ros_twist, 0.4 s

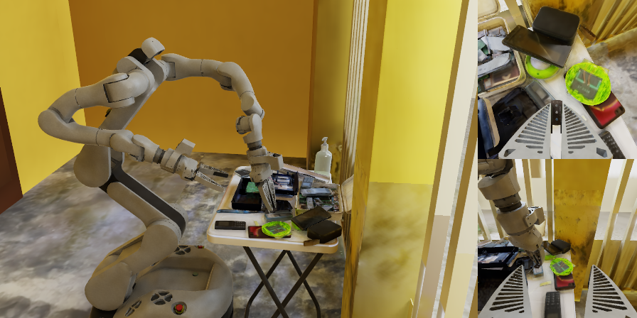R 338 -256 196, 93 1 -38, 1 -100 -1, 119. L 514 -176 68, 28 -13 -95, -44 -90 -1, 17. Camera 544 -1769 843, -9 93 -34, 100 10 0

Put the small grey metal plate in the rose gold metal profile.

right_twist: {linear: {x: 0.000, y: 0.000, z: 0.000}, angular: {x: 0.00, y: 0.00, z: 0.00}}
right_gripper: {position: 0.119}
left_twist: {linear: {x: -0.001, y: 0.001, z: -0.004}, angular: {x: 0.00, y: 0.00, z: 0.00}}
left_gripper: {position: 0.015}
